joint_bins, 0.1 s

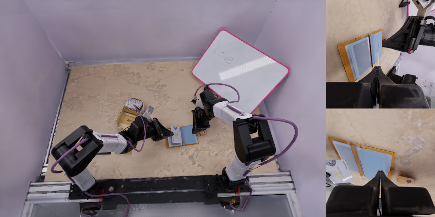R joints 12 98 55 -38 -22 9, 259 -181 26, 6 38 -92, 9 -92 -38, 0. L joints -47 102 36 38 15 -70, 239 -61 65, 39 -81 -45, 2 -48 88, 1. Camera -86 -27 938, 47 0 -88, -4 -100 -2

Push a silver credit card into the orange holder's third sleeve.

128 128 128 128 128 128 0 127 131 129 131 127 128 0
